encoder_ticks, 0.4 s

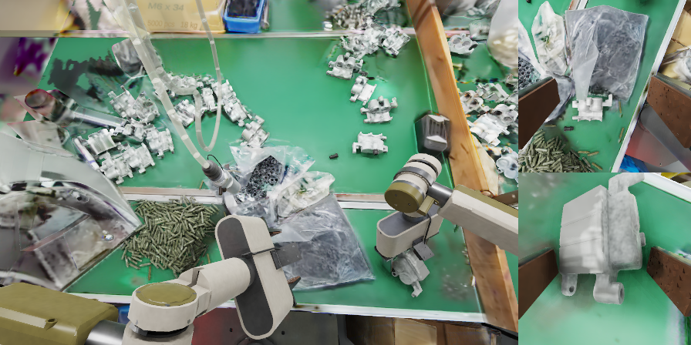R joints -24 59 -81 -96 -104 24, 377 -369 23, -47 -25 -85, -47 88 0, 84. L joints 10 82 -106 -68 71 -32, 364 -60 185, 14 -37 -92, -92 -38 1, 84. Camera 360 -31 672, 34 5 -94, 4 -100 -4
1771,2719,1131,956,863,2322,84,2162,2983,843,1271,2858,1680,84

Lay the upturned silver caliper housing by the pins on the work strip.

1779,2722,1133,962,857,2322,84,2162,2983,843,1271,2858,1680,84
